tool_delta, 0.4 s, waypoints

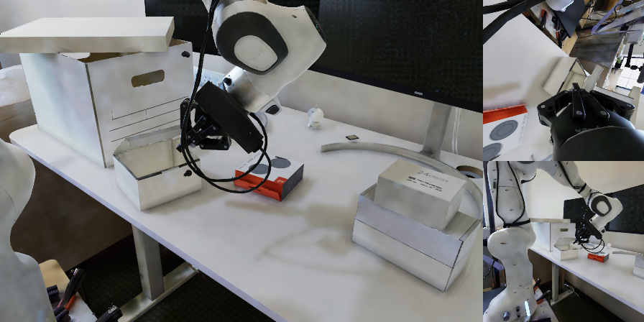R -117 339 695, -68 70 20, -69 -71 13, 0. Camera 472, 0 48 88, 100 0 0

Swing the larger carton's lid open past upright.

R514517530495483471500
